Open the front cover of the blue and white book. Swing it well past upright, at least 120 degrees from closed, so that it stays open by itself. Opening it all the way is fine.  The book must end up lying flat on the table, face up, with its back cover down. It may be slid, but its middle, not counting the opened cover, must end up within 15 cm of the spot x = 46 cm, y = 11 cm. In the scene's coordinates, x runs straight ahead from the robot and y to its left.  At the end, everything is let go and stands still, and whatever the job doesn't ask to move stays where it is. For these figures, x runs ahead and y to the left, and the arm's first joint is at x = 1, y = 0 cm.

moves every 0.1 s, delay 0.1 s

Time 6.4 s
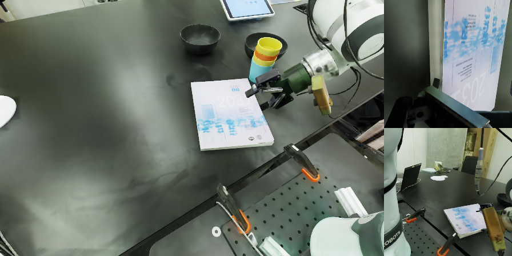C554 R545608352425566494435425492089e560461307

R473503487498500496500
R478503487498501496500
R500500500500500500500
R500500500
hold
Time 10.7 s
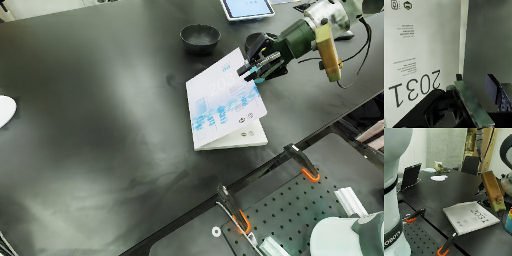C554 R535582352428569491432427493036e569443281

R460468499501501493500
R449459496502501493500
R447460492502501493500
R450464489502501494500
R462473489501501496500
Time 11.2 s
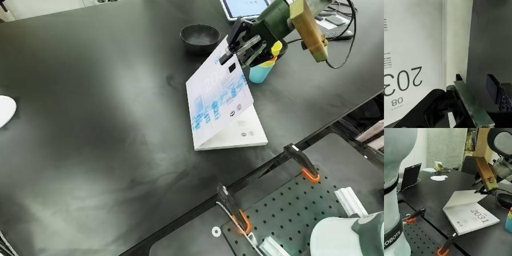C554 R519572352436576492424435491036e570440274

R464480489501501495500
R463485489501501495500
R466489490501501495500
R461492490501501495500
R458494491500501494500
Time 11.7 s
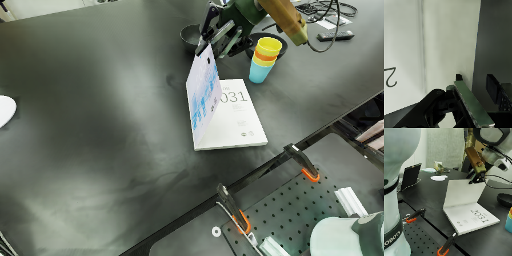C554 R505566350441580493420440490036e570439268

R462495493500501495500
R459498494500501495500
R457503496500501494500
R462506497500501494500
R460513498500500493500
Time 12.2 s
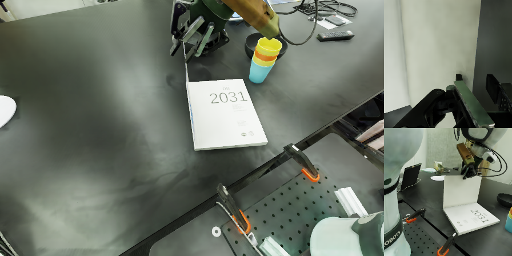C554 R490564347446584494417445490036e566439267

R457518499500500493500
R462519500500501493500
R460523500500501493500
R459527500500501493500
R463526500500501494500
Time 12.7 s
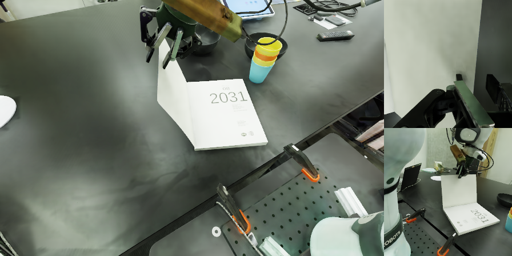C554 R478568345451587495413451490036e559441270

R463530500500500493500
R463533500499500493500
R467532501499501494500
R469532501499501495500
R474531502500501497500
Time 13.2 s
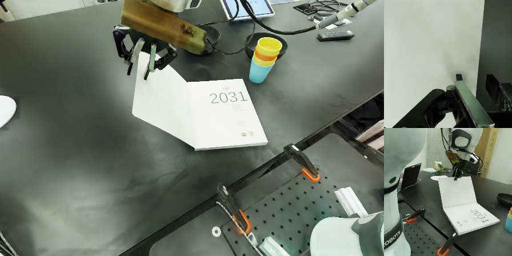C554 R466576344458591496410458490036e548445275

R478527502
R481524501
R483521500
R486516500
R489504500
